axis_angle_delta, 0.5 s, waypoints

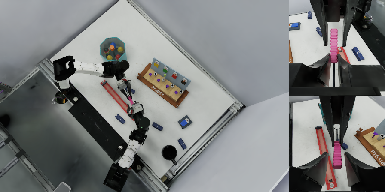R 236 -89 163, 34 92 -17, 94 -35 -2, 38. L 253 -48 156, -34 -93 -17, -94 34 0, 17. Camera 116 -321 1487, 15 16 -98, 72 -70 0

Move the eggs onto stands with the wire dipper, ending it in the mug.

right position: 0.2 0.1 0.5; rotation: 0.33 -0.94 0.00 0.8; gripper: 0.0
left rotation: 0.68 -0.05 -0.73 0.1; gripper: 0.0
